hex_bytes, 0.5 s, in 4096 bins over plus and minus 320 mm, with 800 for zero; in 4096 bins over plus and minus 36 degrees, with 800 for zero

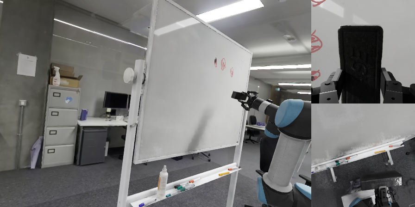R 588 -68 1165, -47 -30 83, -15 95 27, 43. Camera 576, 1 5 100, 99 -14 0

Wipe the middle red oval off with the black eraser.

8047EC8177F87F87FFF6B
